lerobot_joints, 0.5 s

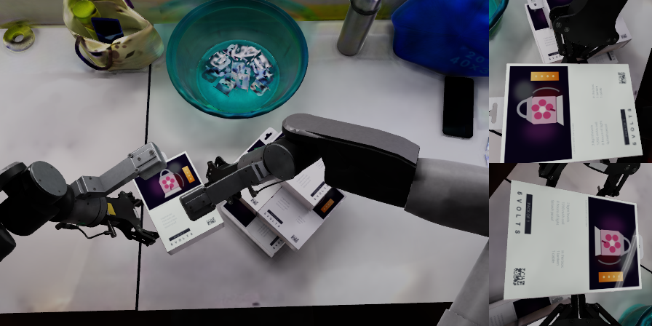R joints 103 34 -109 -105 43 20 40, 378 54 199, 5 55 -84, 85 42 33, 0. L joints -121 76 122 -126 -72 60 -34, 314 177 203, 5 -39 -92, -88 -45 14, 70. Camera 147 -9 1021, 32 -1 -95, -2 -100 0
{"right_j1.pos": 102.6, "right_j2.pos": 34.4, "right_j3.pos": -108.8, "right_j4.pos": -104.8, "right_j5.pos": 42.8, "right_j6.pos": 19.7, "right_j7.pos": 40.4, "right_grip.pos": 0, "left_j1.pos": -121.3, "left_j2.pos": 75.7, "left_j3.pos": 122.2, "left_j4.pos": -125.6, "left_j5.pos": -71.9, "left_j6.pos": 60.0, "left_j7.pos": -34.3, "left_grip.pos": 100}

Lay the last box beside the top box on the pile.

{"right_j1.pos": 104.8, "right_j2.pos": 36.8, "right_j3.pos": -110.1, "right_j4.pos": -106.4, "right_j5.pos": 39.9, "right_j6.pos": 15.9, "right_j7.pos": 44.3, "right_grip.pos": 0, "left_j1.pos": -123.9, "left_j2.pos": 71.5, "left_j3.pos": 124.8, "left_j4.pos": -129.2, "left_j5.pos": -93.7, "left_j6.pos": 58.2, "left_j7.pos": -12.0, "left_grip.pos": 100}
